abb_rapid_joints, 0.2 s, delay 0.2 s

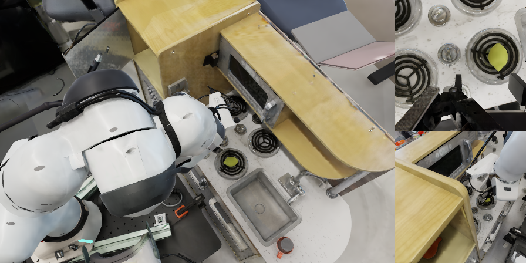R joints -34 36 31 -131 -109 160 -75, 525 36 155, 39 -11 -92, -18 -98 4, 60. Camera 231 -318 1149, 23 38 -90, 86 -51 0
MoveAbsJ [-33.6,36.4,30.5,-130.8,-109.3,159.6,-75.3], vmax, fine, tool0;
g_MoveTo 60.3;

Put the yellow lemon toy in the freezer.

MoveAbsJ [-32.7,40.1,29.8,-127.4,-113.2,151.0,-61.7], vmax, fine, tool0;
g_MoveTo 60.7;
